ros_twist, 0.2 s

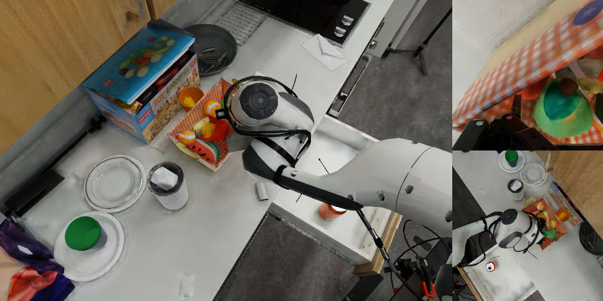R 869 3 273, 44 -27 -86, 49 87 -2, 70. Camera 514 348 1004, 34 -29 -89, -64 -77 0

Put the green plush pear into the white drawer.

twist: {linear: {x: 0.021, y: -0.012, z: -0.039}, angular: {x: -0.01, y: -0.01, z: -0.01}}
gripper: {position: 0.070}
